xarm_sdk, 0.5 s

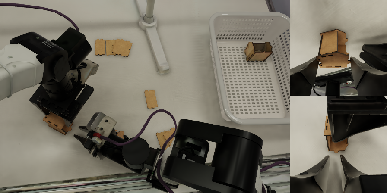R 184 113 44, 47 88 -11, 88 -47 -1, 21. L 225 165 65, -2 2 -100, -47 -88 -1, 60. Camera 21 5 719, 37 -9 -93, -2 -100 9
right.set_servo_cartesian([183.6, 113.0, 43.8, -176.3, -83.7, 58.2])
right.set_gripper_position(208)
left.set_servo_cartesian([224.8, 165.2, 65.1, -179.3, 1.4, -28.1])
left.set_gripper_position(588)

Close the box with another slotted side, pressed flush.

right.set_gripper_position(197)
left.set_servo_cartesian([229.5, 162.2, 62.6, -179.4, 0.8, -28.1])
left.set_gripper_position(746)
